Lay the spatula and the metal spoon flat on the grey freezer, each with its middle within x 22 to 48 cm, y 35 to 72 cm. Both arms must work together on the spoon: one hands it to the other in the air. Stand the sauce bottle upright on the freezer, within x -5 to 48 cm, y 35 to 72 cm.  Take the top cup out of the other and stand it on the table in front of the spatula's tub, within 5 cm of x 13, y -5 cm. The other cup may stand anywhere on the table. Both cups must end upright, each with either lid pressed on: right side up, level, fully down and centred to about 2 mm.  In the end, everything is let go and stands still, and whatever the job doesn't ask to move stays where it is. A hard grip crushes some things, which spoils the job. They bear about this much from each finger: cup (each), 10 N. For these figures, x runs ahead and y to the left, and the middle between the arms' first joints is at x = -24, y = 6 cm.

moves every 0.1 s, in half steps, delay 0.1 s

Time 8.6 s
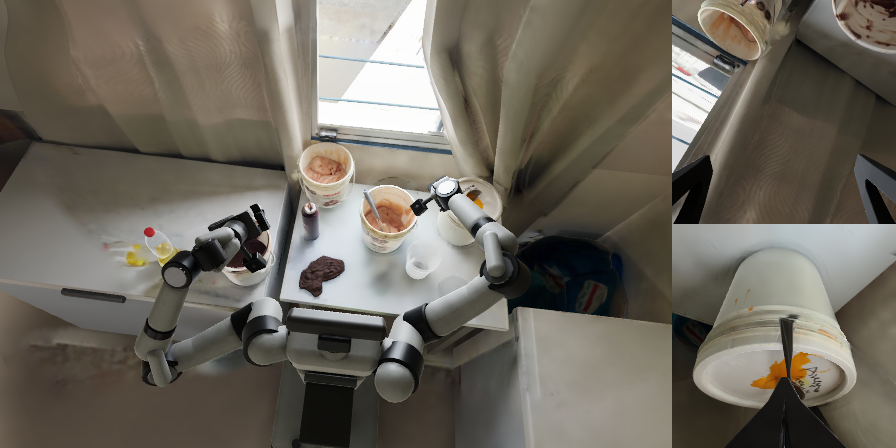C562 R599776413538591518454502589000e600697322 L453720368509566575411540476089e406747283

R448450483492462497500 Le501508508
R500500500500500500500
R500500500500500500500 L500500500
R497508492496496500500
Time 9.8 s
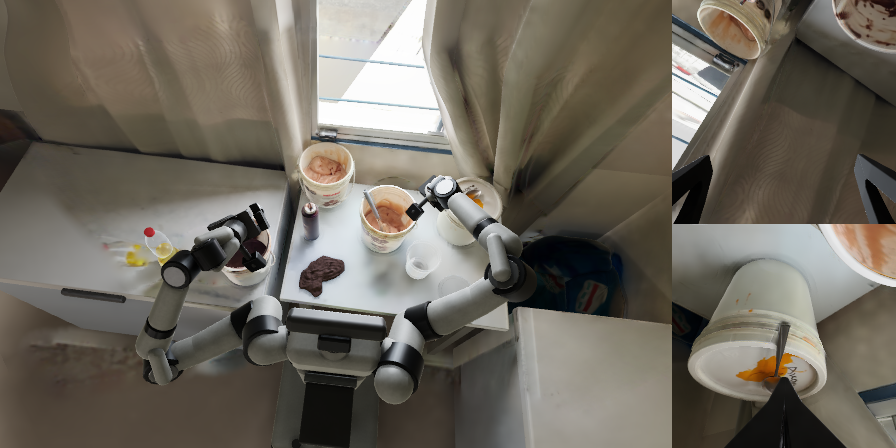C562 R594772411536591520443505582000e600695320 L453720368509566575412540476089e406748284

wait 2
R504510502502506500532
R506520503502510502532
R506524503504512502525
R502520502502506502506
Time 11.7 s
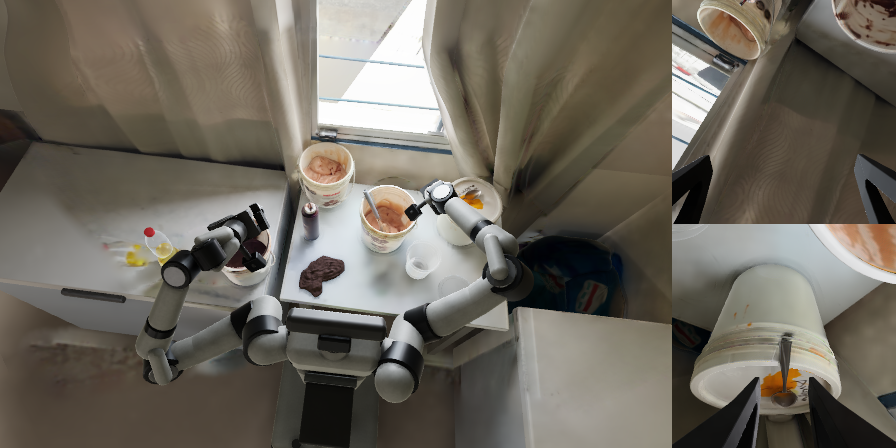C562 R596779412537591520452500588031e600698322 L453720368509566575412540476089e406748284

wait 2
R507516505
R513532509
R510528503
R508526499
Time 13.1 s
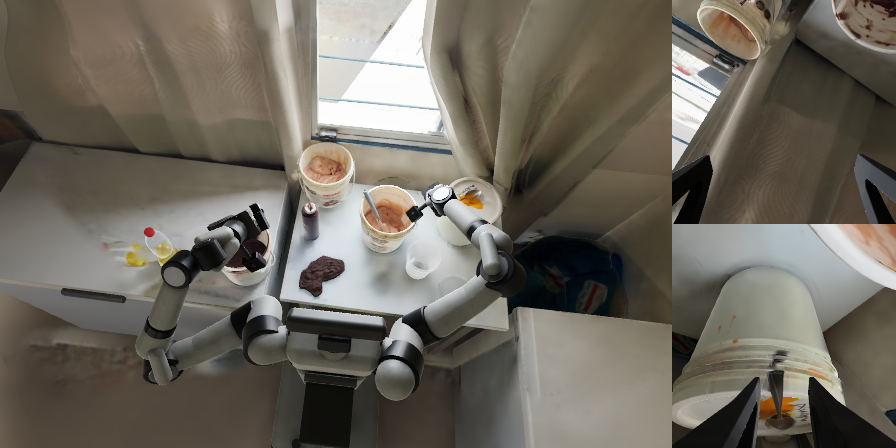C562 R599788416537591521453499588031e599703325 L453720368509566575412540476089e406748284

R510516497e493496509
R508510497498500498469e493494507
R504504496498500498469
R502496500500500500483
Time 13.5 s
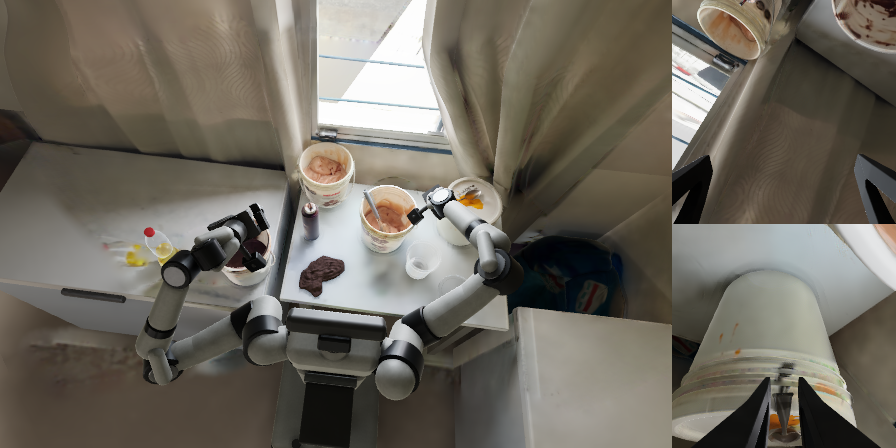C562 R601791415537591520453500588011e599703327 L453720368509566575412540476089e406748284

R500496498498498500490
R500496498498498500490
R502498500500500500490
hold
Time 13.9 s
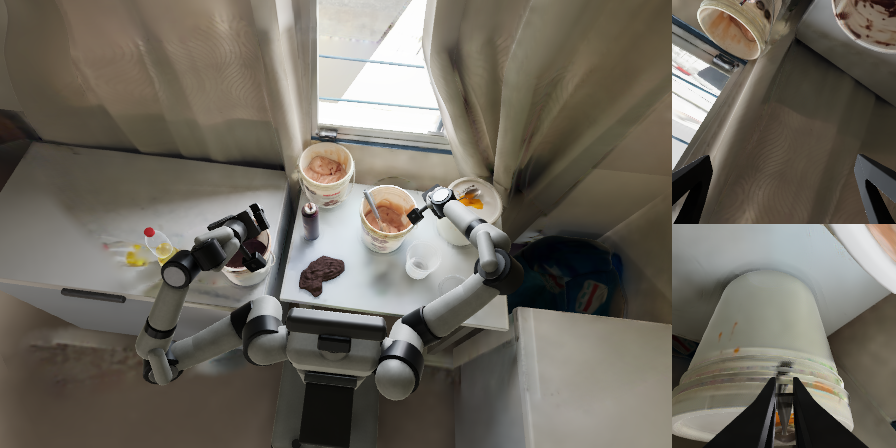C562 R600790415537591520453500588011e599703326 L453720368509566575412540476089e406748284

hold
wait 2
R500470498498498498490 L515500508495508492460
R496440498 L528502515491514487460
R494422501500496500490 L534500519490516483466
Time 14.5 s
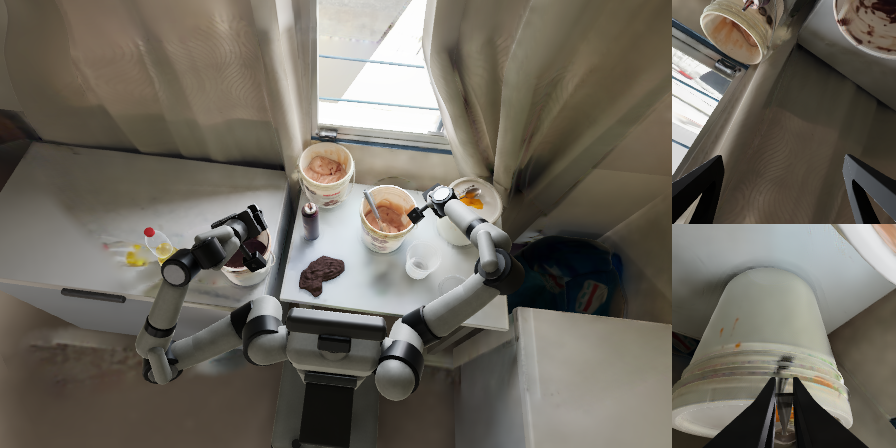C562 R601785415538591520452501588011e599701325 L455721370515568571412542478053e406746286

R475432495498484500490 L540494522490520479486
R456444484494472499490 L545496527488522477500
R467468487494478497490 L530496519493514487500
R467466491494476497490 L532496517490516485500
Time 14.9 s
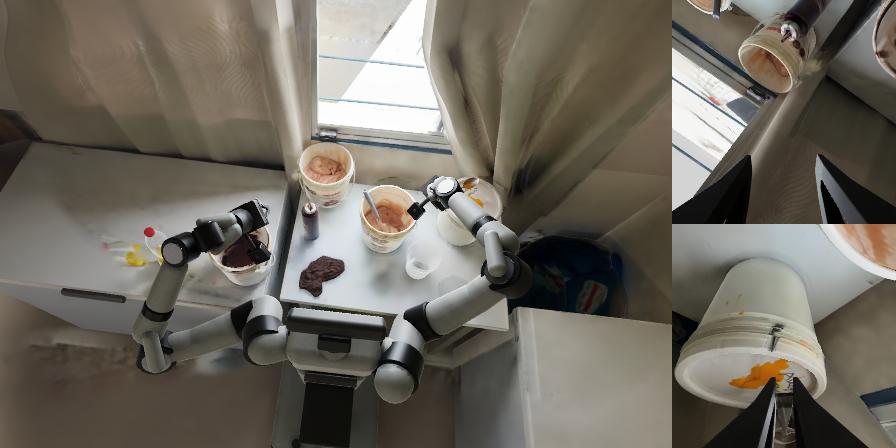C562 R595774414535591522442503581011e599695321 L463722374532571563415552486039e404742290

R454458487492466497490 L542496522488520479500
R463462492496474496490 L532498519491514487500
R463458496498476496490 L534496517491514487500
R454460487493468495490e499488490 L541494524488516481500
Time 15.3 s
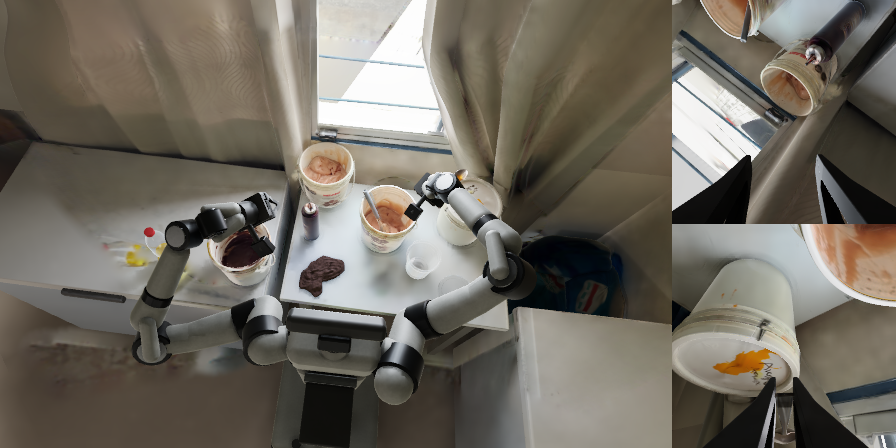C562 R588768412532592524428507569011e598691320 L469722377547570553421560490039e402738295

R463470490496474496490e501494492 L530498519491512487500
R465464492498474496490 L534496515489510489500
R458462484494468497490 L542496522482510486500
R444454486495460494490 L551500529478508486500
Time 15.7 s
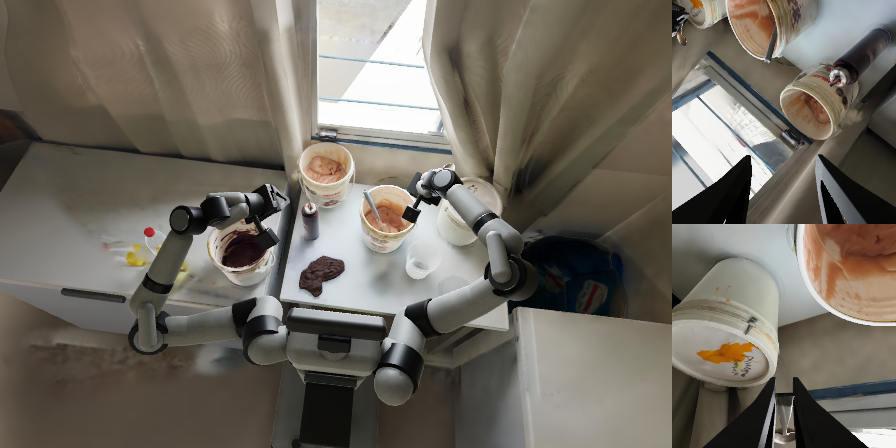C562 R580762409528592526415511552011e597688318 L477722381558570541427567490039e402732301

R443450490497458494490 L553498529478504486500
R446462486498458496490 L551498529475500489500
R450468485500460496490 L549498529473496491500
R452470487503460494490 L551498527471492495500
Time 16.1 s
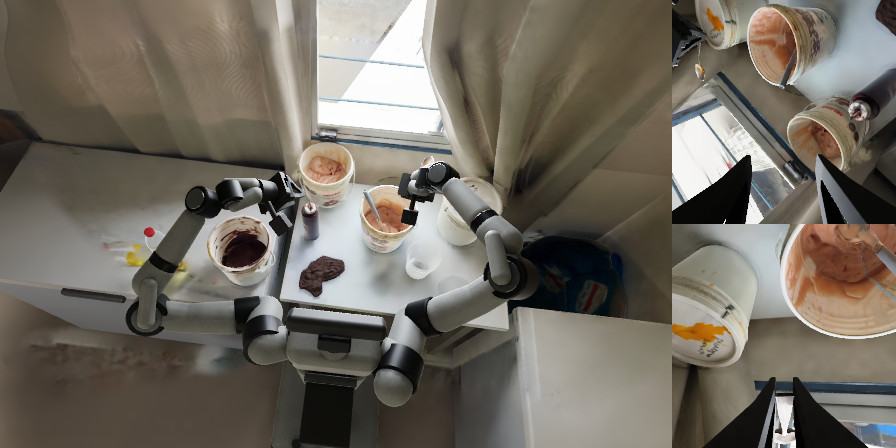C562 R570753407523592531405515527011e596685317 L487723385565571528432570478039e403723310

R450474485503460494490 L551500527470490497500
R456478482504460496490e511512491 L553502527470486499500
R458480482506460495490e517518488 L551502529468484499500
R460490482508460497490 L553500527466484502500
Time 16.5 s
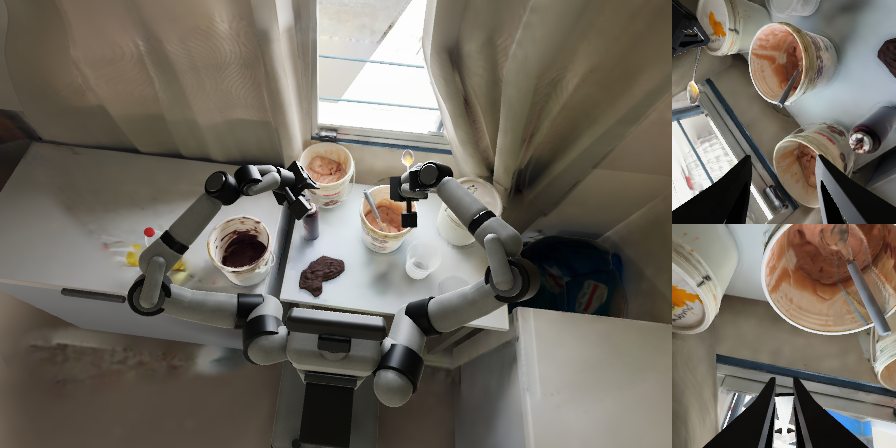C562 R561746404517589541402519500011e597686315 L497724390564575516437564456039e407713319

R464502480508460497490 L551500529466482504500
R464500480508460497490 L553502527468484503500
R464498480508460497490 L553504527468484503500
R464498480510460495490 L551508525470484503500
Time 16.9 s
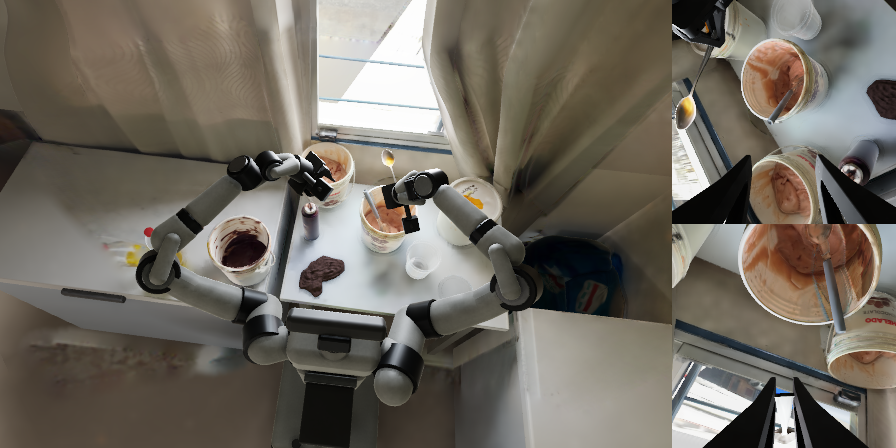C562 R554745401507586550406523474011e600690313 L507724395562578505443550435039e414702327

R463498478510462495490 L551510523472486503500
R465500477508462497490 L544524516482490502500
R466500479508460497490 L539538512494494501500
R466500479510462495490 L523526506
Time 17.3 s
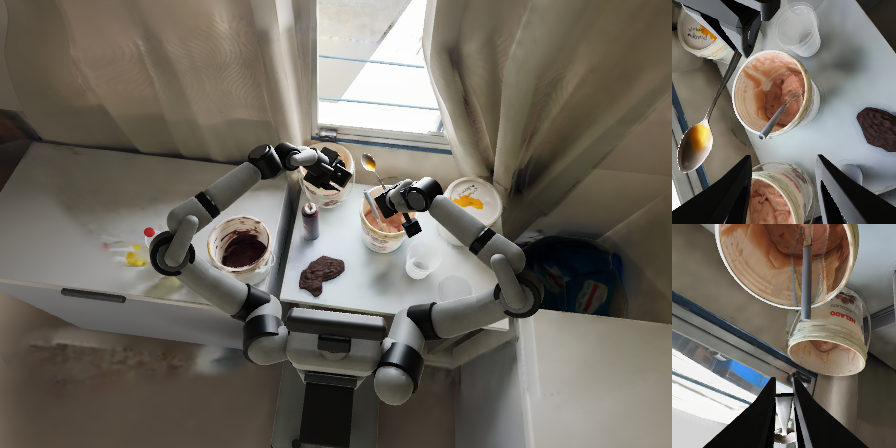C562 R547744398494582557417528451011e603694311 L516726398562579500447541426039e420696333

R465500477510462495490 L510516501
R468500479508464497490 L502504502
R474500483506470497490 L502504502
R478500486506476497490 L502504502
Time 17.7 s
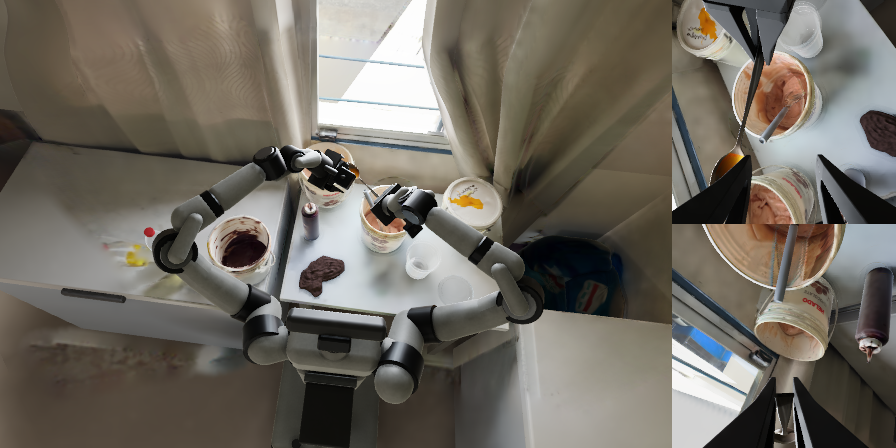C562 R541744394483579559433534435011e605698309 L516728398562579499447541426039e421696334

R483498492504486500490 L502504502
R485498493504488500490e504520500 L502504502
R483498492504484500490e506522499
R485502490502484500490
